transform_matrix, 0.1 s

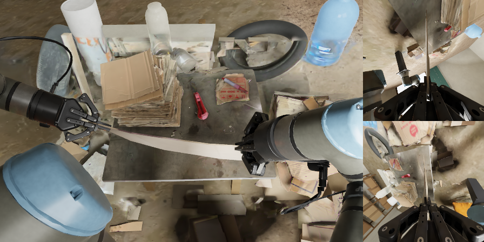R 356 -46 329, 42 39 -82, -90 10 -41, 4. L 417 290 317, 1 -85 -53, 88 -25 42, 4. Camera 0 6 864, 62 13 -77, 8 -99 -10
right matrix: 0.079 -0.904 0.420 0.356 -0.913 0.104 0.394 -0.046 -0.400 -0.415 -0.817 0.329; gripper: 0.004
left matrix: 0.484 0.875 0.011 0.417 0.466 -0.247 -0.849 0.290 -0.741 0.416 -0.528 0.317; gripper: 0.004

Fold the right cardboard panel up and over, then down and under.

right matrix: -0.051 -0.903 0.428 0.348 -0.885 0.240 0.400 -0.044 -0.464 -0.358 -0.811 0.327; gripper: 0.000
left matrix: 0.335 0.936 0.110 0.428 0.495 -0.076 -0.866 0.288 -0.802 0.344 -0.489 0.323; gripper: 0.000
